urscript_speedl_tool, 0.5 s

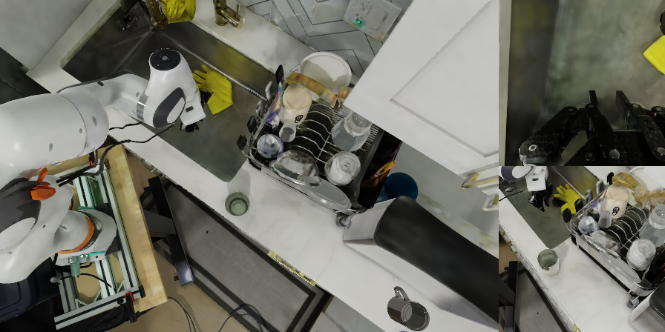R -171 957 375, 4 100 -6, 34 4 94, 29. Camera 1171, 0 97 23, 100 0 0

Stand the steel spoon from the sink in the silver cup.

speedl(in_tool([0.086, 0.041, 0.058, 0.01, 0.00, -0.26]), a=5)
rq_move(169)
